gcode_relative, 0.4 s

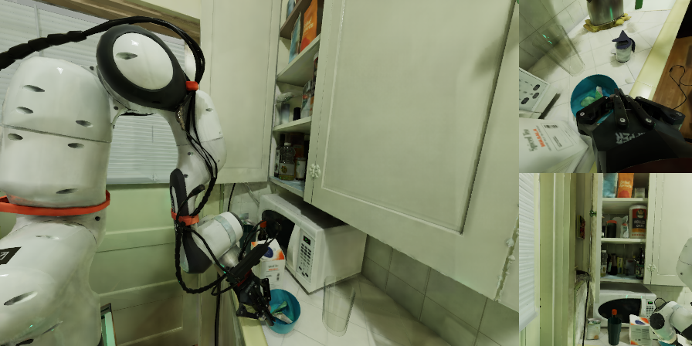R 387 -169 45, 24 -72 -65, -96 -9 -25, 5. Camera 54 -409 515, 71 69 -13, 70 -71 7

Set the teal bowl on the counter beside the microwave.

G91 G1 X-0.7 Y-0.5 Z0.0 A0.2 B0.1 C0.4 S22.1
